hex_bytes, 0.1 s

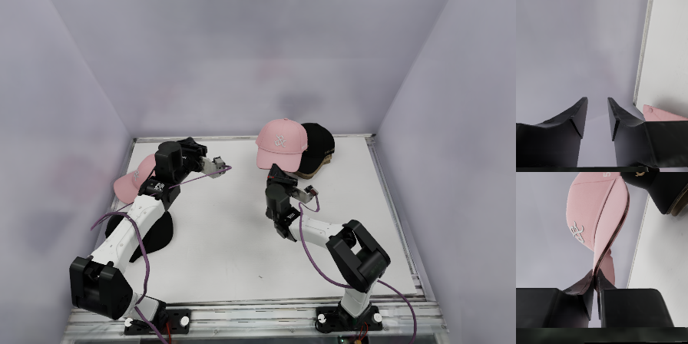R 61 777 549, 25 9 96, 3 99 -10, 5. L -222 679 572, 29 33 90, -2 94 -34, 28. Camera 985, 0 83 56, 100 1 0

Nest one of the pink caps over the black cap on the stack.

8117EF8D681B8BC81DFF4800800800800800800AF8
